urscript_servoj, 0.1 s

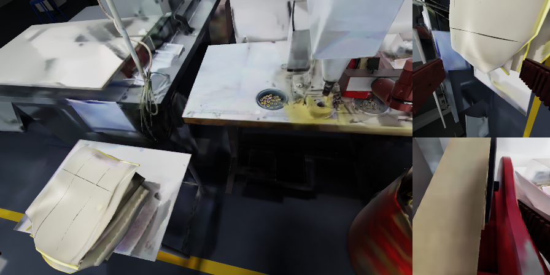R joints 29 74 -12 -53 13 36 91, 1005 -281 68, 93 0 -38, 0 -100 0, 70. L joints 135 60 -123 -95 5 -38 44, 227 779 27, 82 -3 -58, -58 2 -82, 79. Base. Head 17 55. Camera 328 11 567, 54 29 -79, 24 -95 -18
servoj([0.5084, 1.2950, -0.2127, -0.9202, 0.2313, 0.6223, 1.5900]) # right
rq_move(62) # right
servoj([2.3583, 1.0475, -2.1498, -1.6543, 0.0831, -0.6624, 0.7654]) # left
rq_move(35) # left
set_base([0.000, 0.000, 0.0000])
set_head([0.2939, 0.9583])

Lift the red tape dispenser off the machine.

servoj([0.5204, 1.2739, -0.2201, -0.9632, 0.2423, 0.6402, 1.5789]) # right
rq_move(175) # right
servoj([2.3669, 1.0366, -2.1498, -1.6608, 0.0832, -0.6777, 0.7499]) # left
rq_move(32) # left
set_base([0.000, 0.000, 0.0019])
set_head([0.2944, 0.9599])
